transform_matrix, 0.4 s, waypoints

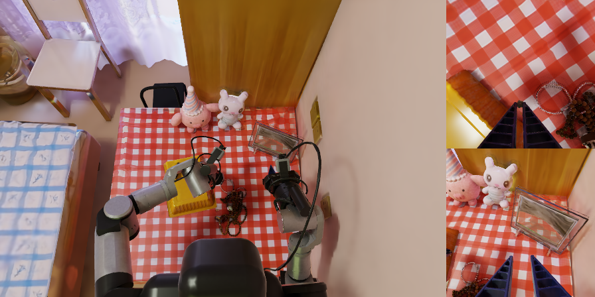R 446 -226 250, 82 11 -57, 14 -99 1, 24. L 486 -6 79, 37 -26 -89, -57 -82 0, 9. Camera 79 -30 1334, 38 -1 -93, -4 -100 -1
right matrix: 0.559 0.144 0.816 0.446 0.090 -0.989 0.113 -0.226 0.824 0.010 -0.566 0.250; gripper: 0.024
left matrix: 0.733 -0.570 0.372 0.486 -0.509 -0.821 -0.257 -0.006 0.452 -0.001 -0.892 0.079; gripper: 0.009

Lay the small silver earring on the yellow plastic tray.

right matrix: 0.560 0.144 0.816 0.446 0.090 -0.989 0.113 -0.226 0.823 0.009 -0.567 0.250
left matrix: 0.730 -0.575 0.369 0.448 -0.513 -0.818 -0.260 0.068 0.452 0.000 -0.892 0.097; gripper: 0.006
